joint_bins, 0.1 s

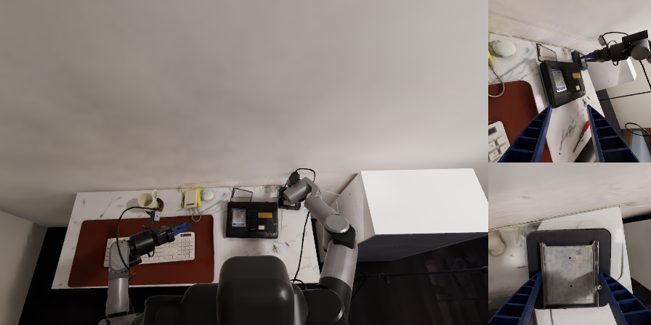R joints -65 -39 75 -50 -72 51 -50, 512 -252 47, 26 -4 -96, -16 -99 0, 73. L joints 7 41 15 -94 -71 -73 -63, 342 245 214, 44 -81 -38, -31 -53 79, 46. Camera 53 -17 1366, 46 0 -89, -3 -100 -2

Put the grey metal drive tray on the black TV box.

128 128 128 128 128 128 128 152 128 128 128 128 128 128 128 112
